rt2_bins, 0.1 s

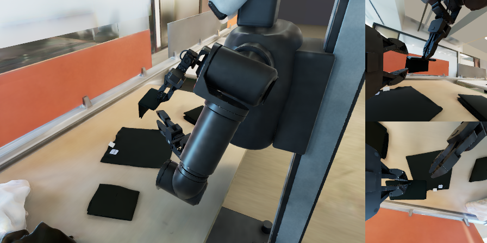R 460 -192 224, 54 12 -83, 81 17 56, 10. L 423 -102 185, 85 -49 17, 11 -15 -98, 50. Camera -107 714 730, 38 -77 -51, -90 -44 0

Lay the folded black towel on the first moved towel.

0 128 128 128 128 128 128 255 128 127 130 133 121 126 114
